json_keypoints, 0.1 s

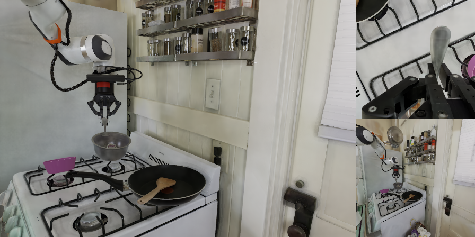R 463 265 250, -12 -24 -96, -91 42 0, 13. Camera 77 -629 456, 64 75 -19, 76 -65 4
{"arm": {"points": [476.9, 294.4, 365.5, 477.7, 258.2, 250.0, 448.1, 271.9, 250.1]}}

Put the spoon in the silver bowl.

{"arm": {"points": [480.7, 337.9, 334.6, 473.0, 298.9, 220.9, 454.9, 307.4, 221.0]}}
